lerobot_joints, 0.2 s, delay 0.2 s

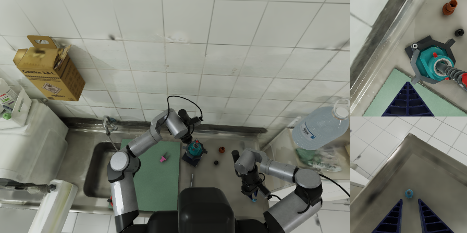R joints -88 -82 101 -117 -100 91 110, 163 -368 39, -55 -34 -77, -53 85 1, 27. L joints -98 39 -56 -74 88 88 90, 465 -9 189, 17 -28 -94, -87 -50 -1, 0. Camera 58 50 1170, 48 0 -88, -2 -100 -1
{"right_j1.pos": -88.2, "right_j2.pos": -82.3, "right_j3.pos": 100.5, "right_j4.pos": -117.4, "right_j5.pos": -99.9, "right_j6.pos": 90.9, "right_j7.pos": 109.8, "right_grip.pos": 26, "left_j1.pos": -97.6, "left_j2.pos": 38.6, "left_j3.pos": -55.9, "left_j4.pos": -74.4, "left_j5.pos": 88.4, "left_j6.pos": 87.8, "left_j7.pos": 89.8, "left_grip.pos": 0}

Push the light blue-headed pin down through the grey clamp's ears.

{"right_j1.pos": -87.9, "right_j2.pos": -84.4, "right_j3.pos": 100.9, "right_j4.pos": -119.4, "right_j5.pos": -99.0, "right_j6.pos": 90.6, "right_j7.pos": 109.7, "right_grip.pos": 27, "left_j1.pos": -97.6, "left_j2.pos": 38.6, "left_j3.pos": -55.9, "left_j4.pos": -74.4, "left_j5.pos": 88.4, "left_j6.pos": 87.8, "left_j7.pos": 89.8, "left_grip.pos": 0}
